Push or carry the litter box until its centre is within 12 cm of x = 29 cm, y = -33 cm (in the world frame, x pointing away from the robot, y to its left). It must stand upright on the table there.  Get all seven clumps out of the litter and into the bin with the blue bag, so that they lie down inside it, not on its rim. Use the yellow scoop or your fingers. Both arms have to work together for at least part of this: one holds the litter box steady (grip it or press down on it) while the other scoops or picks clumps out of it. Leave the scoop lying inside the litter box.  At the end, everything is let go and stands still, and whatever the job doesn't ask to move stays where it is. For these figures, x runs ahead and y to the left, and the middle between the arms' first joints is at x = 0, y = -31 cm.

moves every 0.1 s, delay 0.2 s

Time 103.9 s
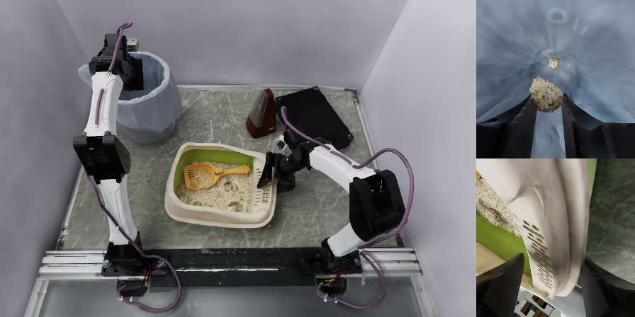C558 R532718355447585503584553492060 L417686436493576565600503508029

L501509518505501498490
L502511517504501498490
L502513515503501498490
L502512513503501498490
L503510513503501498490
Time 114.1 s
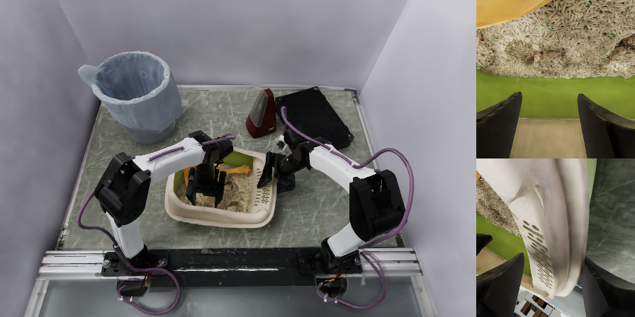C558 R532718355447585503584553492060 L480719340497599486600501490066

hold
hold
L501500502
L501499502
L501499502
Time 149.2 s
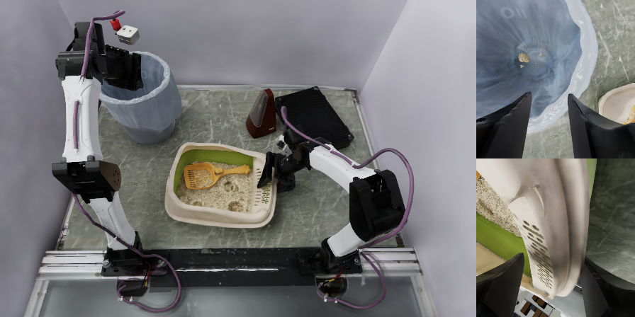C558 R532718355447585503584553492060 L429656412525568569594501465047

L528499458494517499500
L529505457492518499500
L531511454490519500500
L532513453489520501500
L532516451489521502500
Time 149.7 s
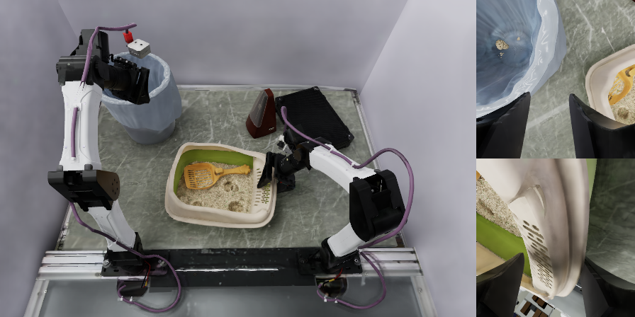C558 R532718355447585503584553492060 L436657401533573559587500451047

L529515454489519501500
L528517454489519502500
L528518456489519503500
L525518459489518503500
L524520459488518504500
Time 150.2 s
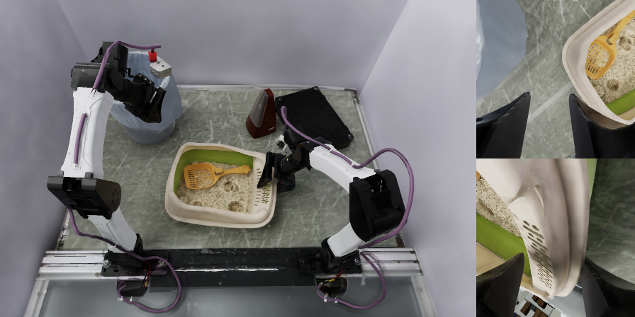C558 R532718355447585503584553492060 L447664386540582541574497433047

L521522459488518506500
L517520462489515506500
L515522461489515508500
L515523461489516510500
L511519465490514509500
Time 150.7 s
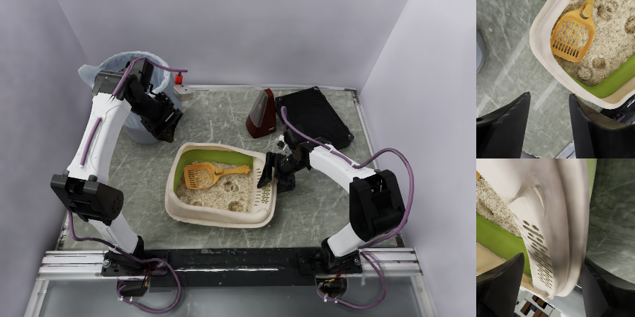C558 R532718355447585503584553492060 L456672377541588524560494420047

L511522465489515510500
L510525464489516512500
L505521469490512510500
L505522468490514512500
L505522469490515514500
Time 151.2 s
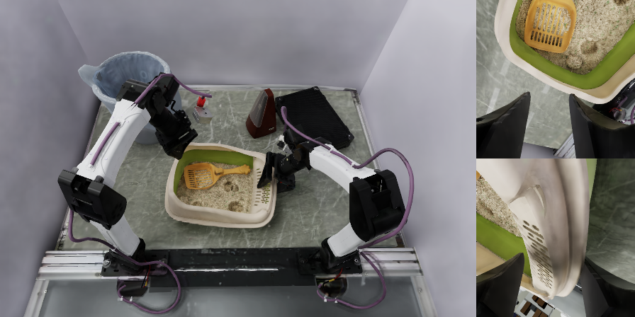C558 R532718355447585503584553492060 L464682366532594507542492410047

L503528467488517518500
L502532467487518520500
L500534469487518522500
L495535471487517524500
L491534474489517525500
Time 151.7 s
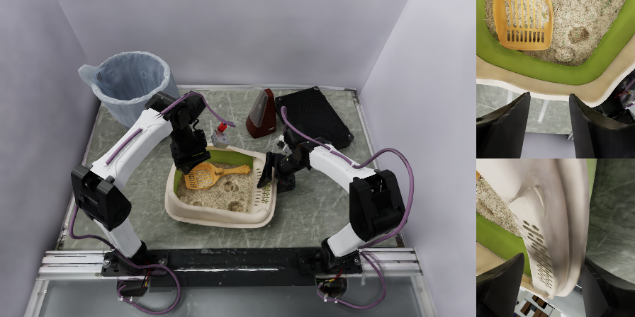C558 R532718355447585503584553492060 L469691358516599496523493403047

L488532476490516525500
L485533478491516526500
L485532481492515525500
L486524486494511520500
L487520491495508516500
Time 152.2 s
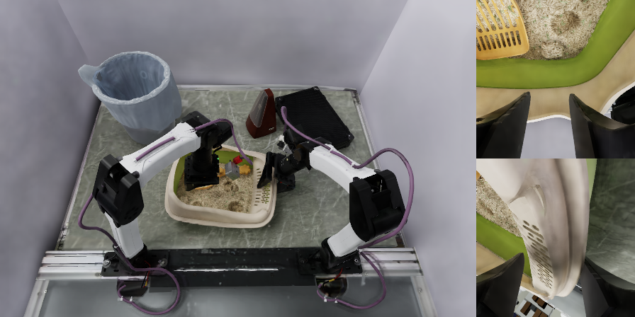C558 R532718355447585503584553492060 L470704350487599488505489401047

L487517493496506512500
L487517493496505511500
L488516492495505510500
L490513493495504509500
L491511492495504509500
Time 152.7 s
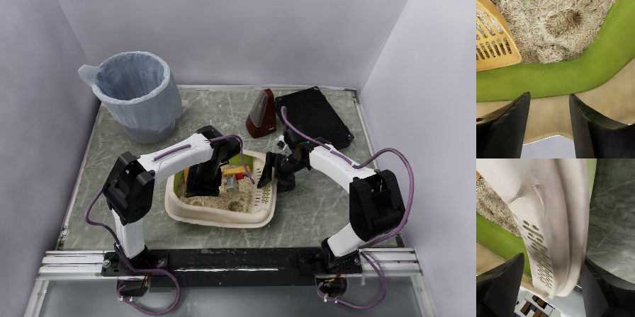C558 R532718355447585503584553492060 L468712349475596490499489401047

L490510492495503509500
L489510491494503509500
L489510491494503509500
L489507491494502508500
L489504491494502507500
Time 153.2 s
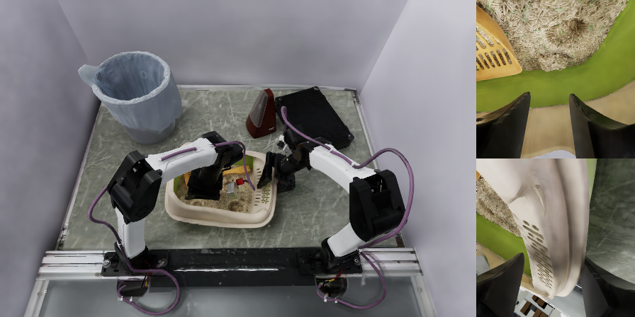C558 R532718355447585503584553492060 L468716349472595491496490401047

L489501491494501506500
L489500490494501506500
L489500490494501506500
L489499490494502507500
L489499491494501506500
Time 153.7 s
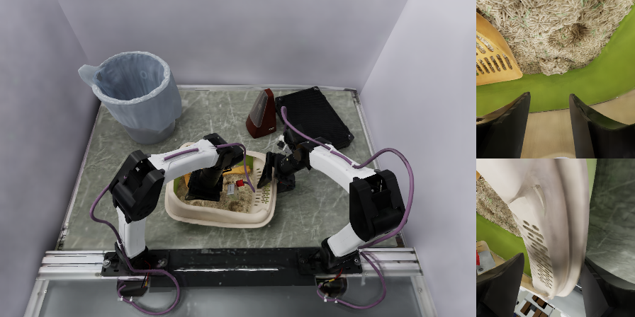C558 R532718355447585503584553492060 L468717349471595491496490401047

L491498492495501505500
L493498493496500504500
L495498495498500503500
L497499497
L499499499
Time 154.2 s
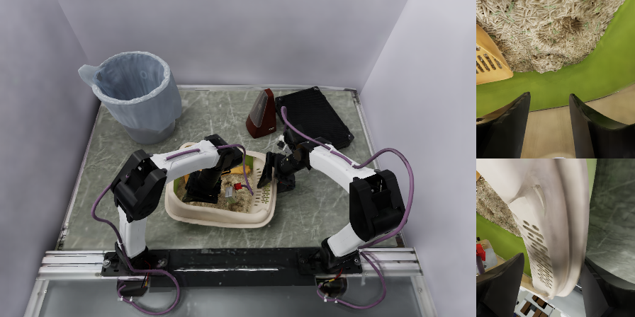C558 R532718355447585503584553492060 L466717347466593487495485401047

hold
hold
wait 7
L500508501500500499507
L499515501500500499507
L497523501500500499505
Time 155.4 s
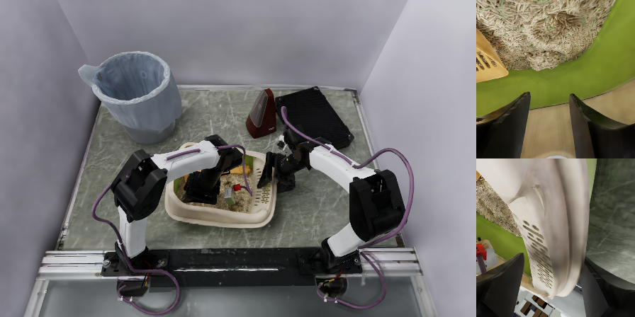C558 R532718355447585503584553492060 L465717347465593487495484401049

L496527502
L498523503
L499520505502500497500
L499517506502500497500
L498516506502501497500
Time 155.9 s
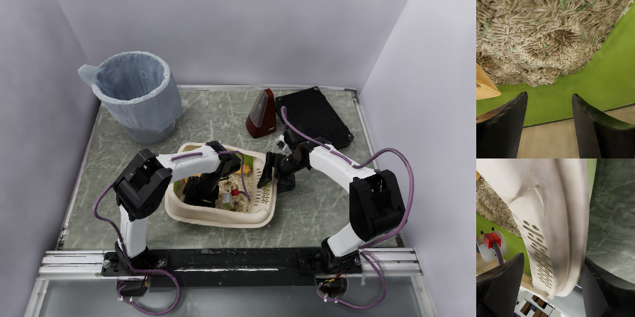C558 R532718355447585503584553492060 L463724345463592486495483402054

L498513506
L498513506
L498512506
L498511505
L497511505
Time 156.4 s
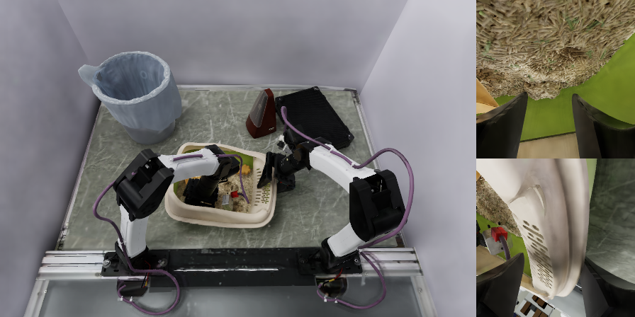C558 R532718355447585503584553492060 L463728346464593487495484401054

L497510504
L497508504
L498506504
L499504504
L499504504
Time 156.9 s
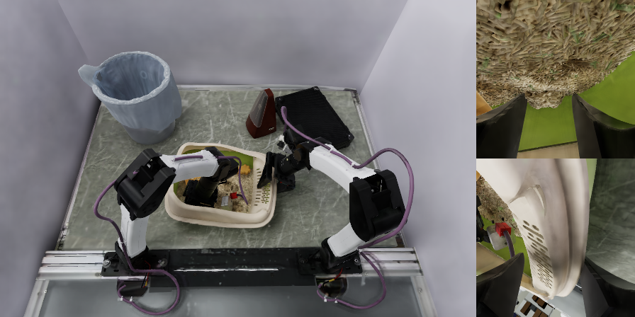C558 R532718355447585503584553492060 L463730346465593487494484401054

L498504504
L498504504
L498503503
L499502502
hold
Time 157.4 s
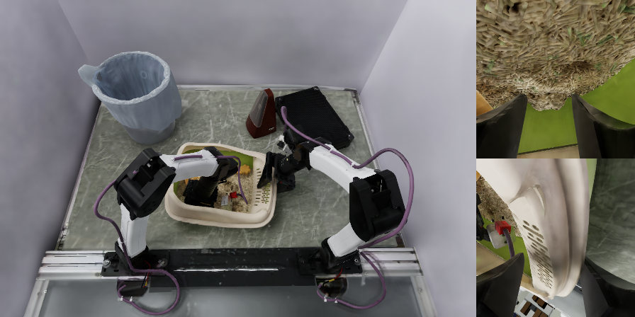C558 R532718355447585503584553492060 L462731347466593487494484401054

hold
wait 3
L499501499
L500503499
L500502499500499501460
L500502500500499500460
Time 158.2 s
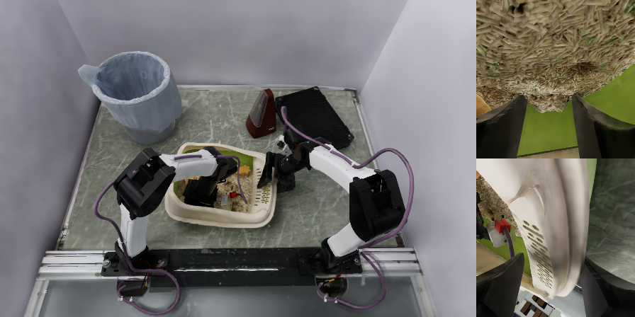C558 R532718355447585503584553492060 L462732347466593487494484401054

L501501500500499500460
L501500500500499500461
L501500500500499500461
L501500500500499500461
L502498500
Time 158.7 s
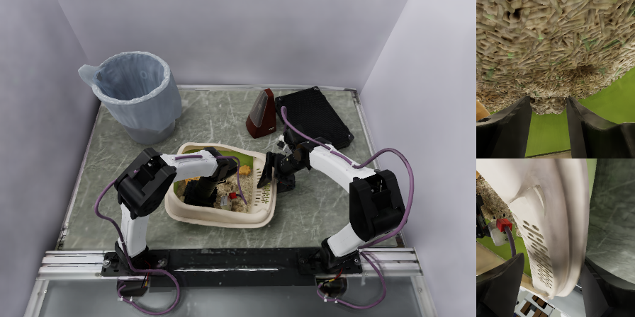C558 R532718355447585503584553492060 L462732347465593487494484401040

L502496500
L505484500
L509472500
L514453500
L517438498
L512449494
L505464489
L498479487
L498484489
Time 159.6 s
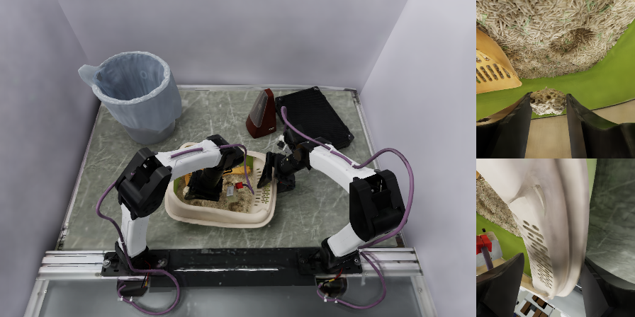C558 R532718355447585503584553492060 L467719350465593489494486401040

L501486492
L502487494
L503488495
L503491498501500497490
L503494499
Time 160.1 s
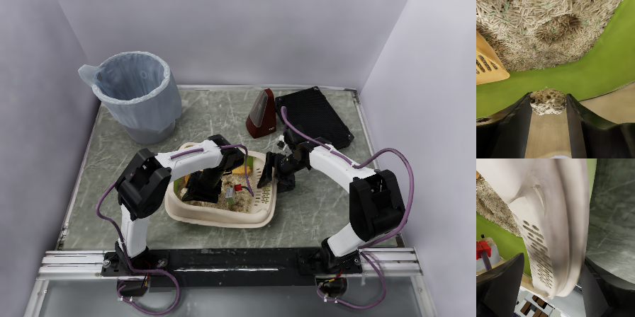C558 R532718355447585503584553492060 L466717347463592486495483402040

L502499500
L501502500
L501502501
L501502501
L501502501
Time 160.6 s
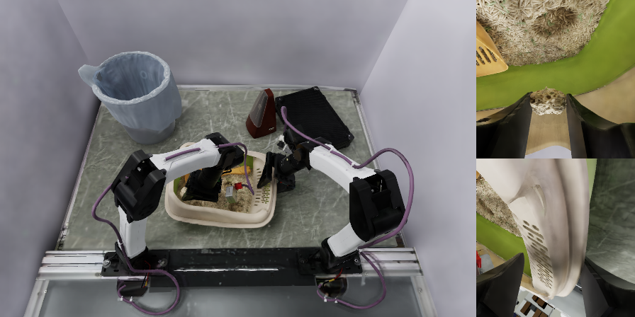C558 R532718355447585503584553492060 L466715347465593487495484401040

L501502501
L501502501
L501502501
L501502501
L501502501
L502492501500498498490
L503481501500497496490
L504471502501492490490
L503464500500488486490
L499461501500484482490
L497461502501481480490
L496464503502481480490
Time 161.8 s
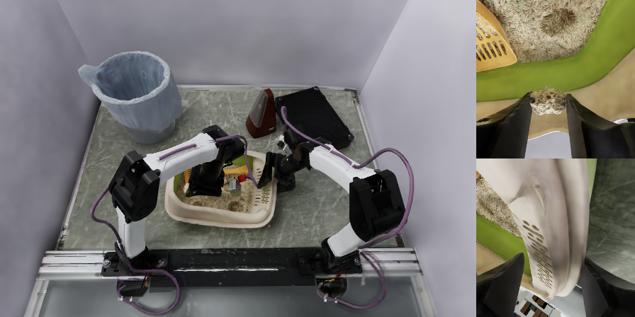C558 R532718355447585503584553492060 L470707349478597487500487401040

L497468503502481480490
L497469506502481480490
L497469510503481480490
L495468513505481480490
L495467515506481480490
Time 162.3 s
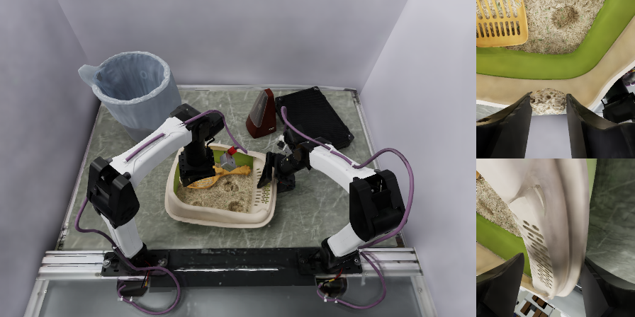C558 R532718355447585503584553492060 L468695353504599490521489403040

L493466518507481480490
L492464521509480480490
L489463525510480481490
L488463527511480482490
L486462531512480482490
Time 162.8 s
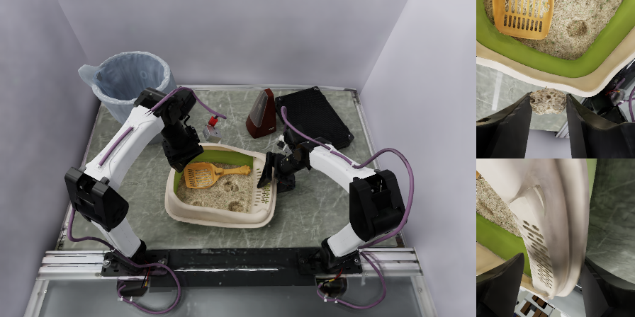C558 R532718355447585503584553492060 L462683360525597502542491410040

L484462533512480483490
L482461537513480483490
L481460540515480484490
L479463544515480485490
L478467548515480486490
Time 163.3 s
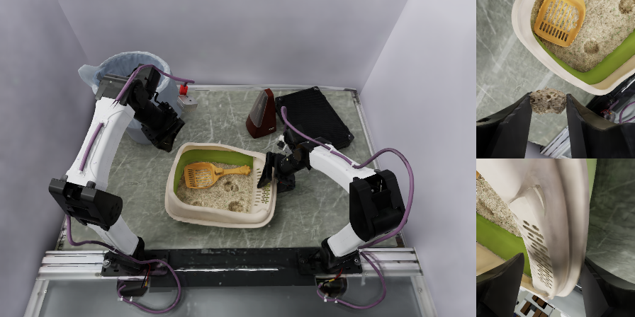C558 R532718355447585503584553492060 L454671370537591521561494421040

L478472551514481488490
L479475552513482490490
L483478547512485491490
L482480547513485492490
L479482547513484493490
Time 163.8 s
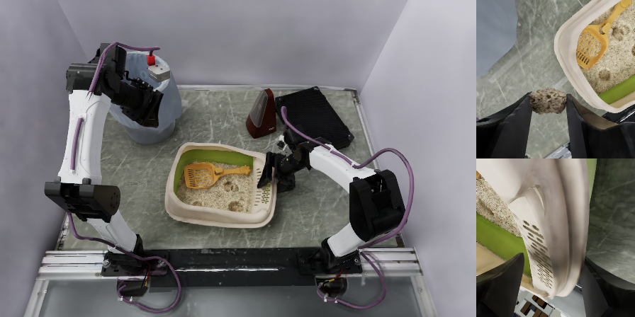C558 R532718355447585503584553492060 L444660384538582543578496438040

L477481548513484494490
L475484553514484495490
L473487555513484496490
L471491556513483497490
L476491546511486499490
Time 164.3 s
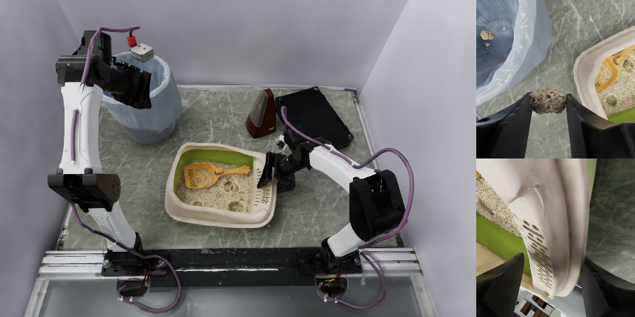C558 R532718355447585503584553492060 L437656398534575557589495454040

L476495545511486500490
L475498547511485500490
L471500553511484500490
L474499546510486501490
L474504546509486501490
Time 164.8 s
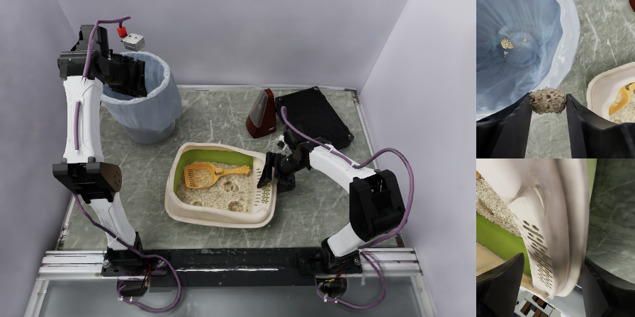C558 R532718355447585503584553492060 L430659410525572564594496467040

L475509544509486502490
L474511548509485502490
L477508541509488502490
L477518541506488501490
L478521540506487501490
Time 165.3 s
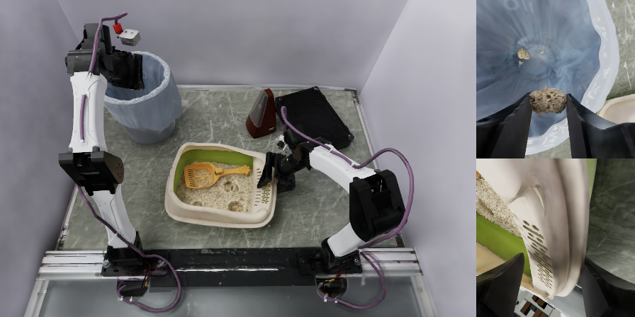C558 R532718355447585503584553492060 L425665422516571568598498479040

L477525542505486502490
L480521536505488502490
L481527534503488502490
L483528533504488502490
L485529534504488502490
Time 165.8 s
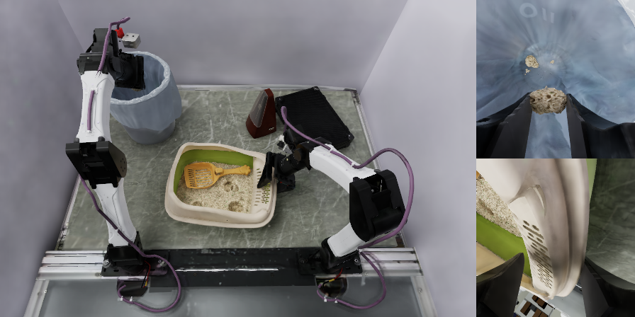C558 R532718355447585503584553492060 L421675431508573568599499490040

L487527530503490501490
L490527528503491501490
L492522524503492501490
L493516522505493501490
L493514521505493501490
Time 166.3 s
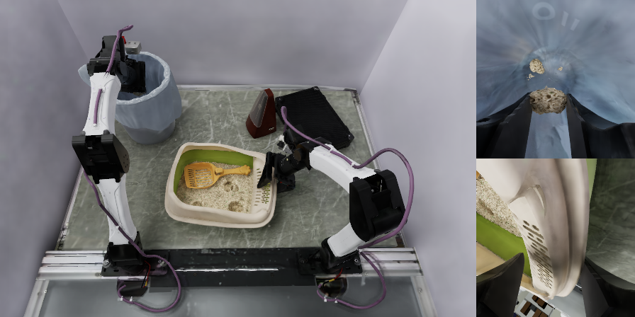C558 R532718355447585503584553492060 L418686436501576565600499499040

L494515519504494501490
L495515519504495502490
L495514517504495502490
L495513517504495502490
L494512516504495501490
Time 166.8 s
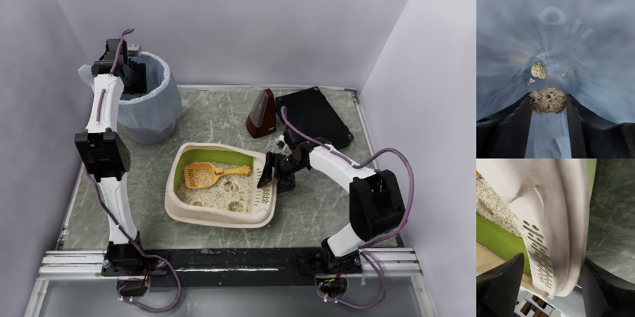C558 R532718355447585503584553492060 L417691439498576565600500503040

L494512517504495501490
L494510515504496501490
L495507514504497501490
L495504513504497501490
L495503513505497501490
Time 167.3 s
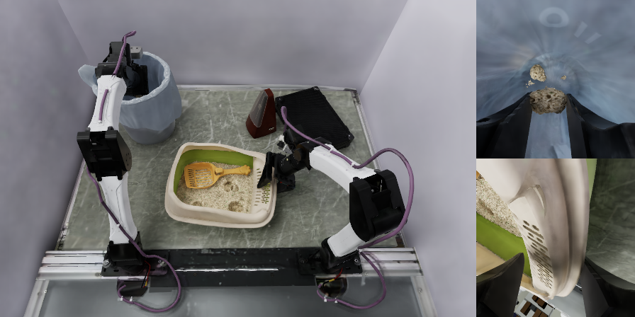C558 R532718355447585503584553492060 L417694440497577564600500506040

L495502513505497502490
L495501512505497502490
L496501511504498502490
L497502509503499501490
L499502506
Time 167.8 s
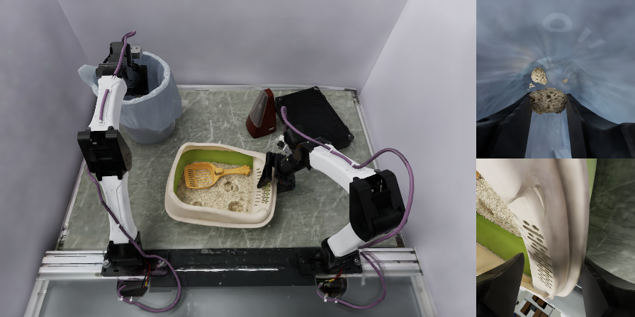C558 R532718355447585503584553492060 L416694441495576565600500507040

L499500503
hold
hold
hold
hold
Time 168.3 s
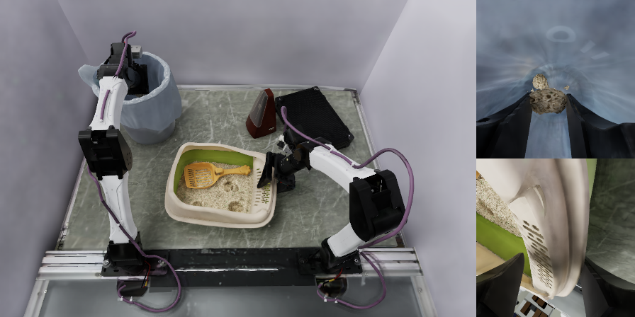C558 R532718355447585503584553492060 L416695443494574567600501508040

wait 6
R500500500500500500528 L501499499500500500516
R500500500500500500528 L501499499500500500516
R500500500500500500527 L501499499500500500515
R494497499499499504500
R492495499499499505500
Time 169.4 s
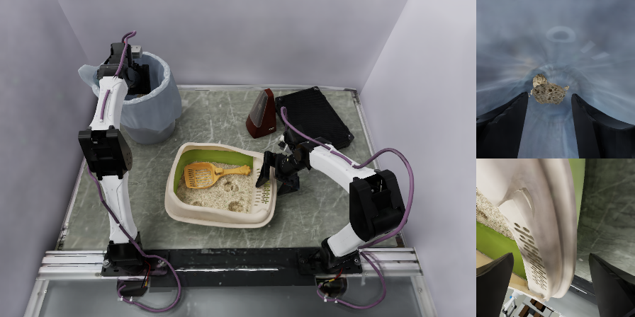C558 R534719355452587505587549492087 L416695443494574567600501508054

R492495499499499505500
R492495499499499505500 L500498499
R494494499499499505500 L500486494
R496493500499499504500 L501473489502500500500
R502488501 L501459483
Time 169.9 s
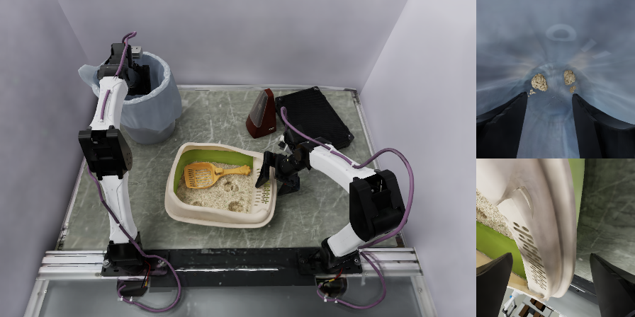C558 R533719354450586503586551492087 L416696443494575566600501508054

R507483501 L502445478505500500500
R510478502 L502435476507500500500
R515467502 L502426470508500500500
R519457501503499501500 L503423465508500500500
R523449499504499501500 L504425458508500500500
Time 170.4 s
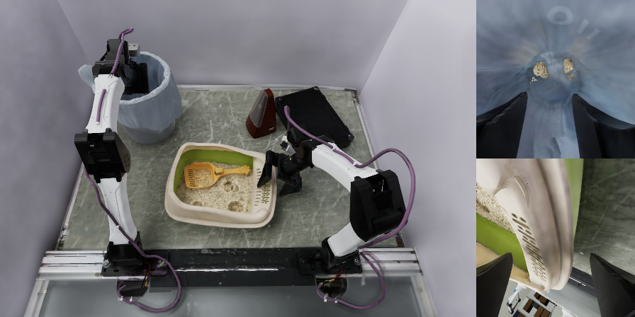C558 R535716354449586501585551490087 L416684436494574567600501508054

R524446497503498501500 L505429453507500500500
R517461494 L504444457505500500500
R509476492 L503462465
R503489490 L502480475501500500500
R501491493 L502492482
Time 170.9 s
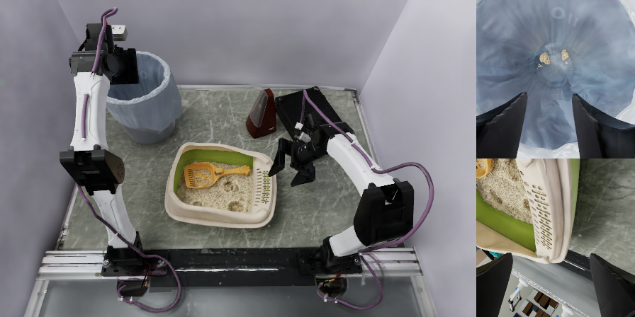C558 R543702356448585504585552491087 L418659422493567574600501508054

R500491497 L501495485
R500491498 L501491488
R499491500503500501500 L501489489
R499492501503500501500 L501489488
R499494502 L501488488502500500500
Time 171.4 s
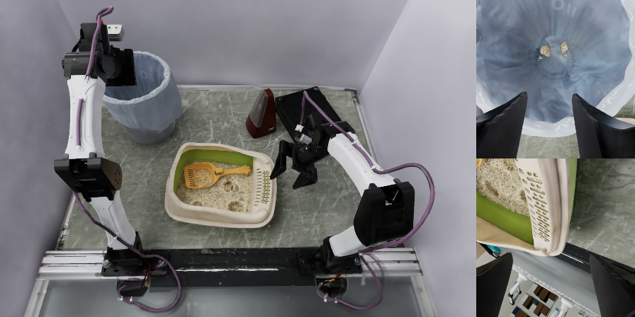C558 R543702353448586501585552491087 L418658417493568573600501508054

R499497502 L501488488
L501490491
L500491495
L500495498
L500497498
